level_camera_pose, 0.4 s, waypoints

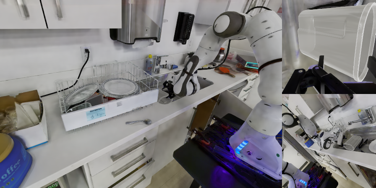R 244 581 978, -29 82 49, 43 57 -70, 74. Camera 564, 4 52 85, 100 -7 0
R561645494471582549543557430074

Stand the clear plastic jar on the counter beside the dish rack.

R563653496470583547545556430064
